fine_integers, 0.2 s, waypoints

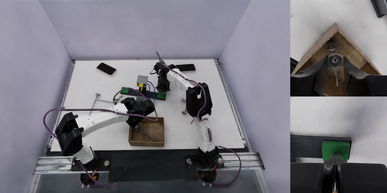R 425 -105 42, 26 -3 -97, -17 -99 -2, 0. L 196 68 119, 41 20 -89, 68 -71 16, 31. Camera -158 15 926, 53 -1 -85, -2 -100 0
42482,-10498,4166,30970,-2654,4134,0,19596,6791,11922,-27943,-11843,-7337,3062

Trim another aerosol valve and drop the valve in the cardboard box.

42487,-10496,3063,30930,-2648,4001,0,19724,5489,10630,-28140,-13268,-6687,0
